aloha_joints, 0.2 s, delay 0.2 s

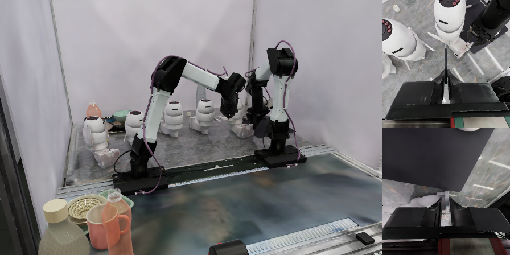R joints -8 92 55 -51 9 66, 255 -335 49, 1 -16 -99, -96 -27 3, 20. L joints -76 112 87 -18 -36 -28, 205 -164 145, 71 -43 -57, -52 -85 -1, 7. Camera -951 423 584, 88 -30 -37, -32 -95 0
[-1.327, 1.962, 1.510, -0.320, -0.624, -0.497, 0.08, -0.142, 1.611, 0.966, -0.894, 0.158, 1.152, 0.23]

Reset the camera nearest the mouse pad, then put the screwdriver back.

[-1.414, 2.214, 1.548, -0.332, -0.985, -0.886, 0.00, -0.142, 1.611, 0.966, -0.890, 0.158, 1.154, 0.31]
